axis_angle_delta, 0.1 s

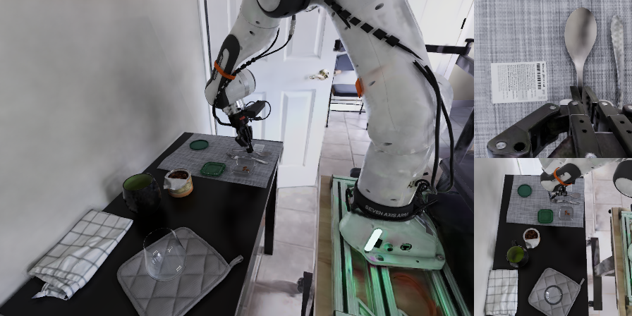R 412 -345 26, -33 5 -94, 7 100 3, 7. Camera 165 511 541, 29 -80 -53, -95 -31 -4

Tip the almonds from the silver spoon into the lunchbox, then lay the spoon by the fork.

position: 0.3 -0.5 -0.3; rotation: -0.85 0.34 0.39 1.4; gripper: 0.0
